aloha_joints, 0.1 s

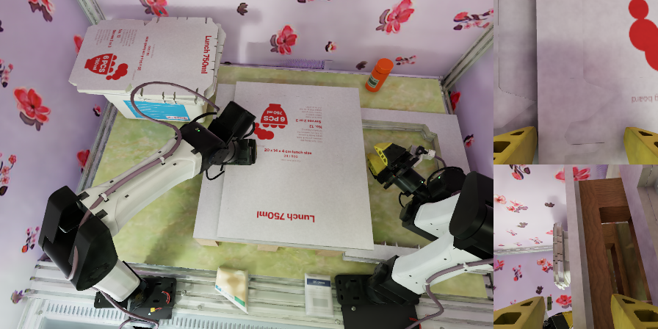R joints -32 103 18 78 -69 86, 335 -326 121, 79 61 -4, -6 0 -100, 43. L joints -41 100 80 -42 -8 -34, 339 41 133, 43 -19 -88, -12 -98 16, 58. Camera -6 10 803, 41 1 -91, -1 -100 -2
[-0.710, 1.749, 1.396, -0.739, -0.136, -0.589, 0.62, -0.552, 1.799, 0.317, 1.364, -1.202, 1.506, 0.46]

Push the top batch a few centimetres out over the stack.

[-0.686, 1.697, 1.353, -0.715, -0.116, -0.534, 0.62, -0.552, 1.799, 0.317, 1.364, -1.202, 1.506, 0.46]
